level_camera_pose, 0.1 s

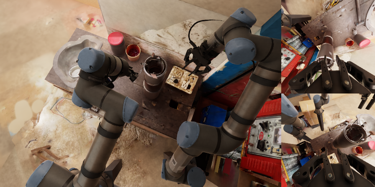R 229 711 305, -38 90 -24, -64 -7 76, 38. L -38 701 297, 38 89 25, -65 6 76, 37. Camera 1248, 0 97 26, 100 0 0
R557678326462590476436493576038 L491675324538589525435506576037

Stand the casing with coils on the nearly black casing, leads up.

R559678326463590476436493576039 L489675323538589525435506576038
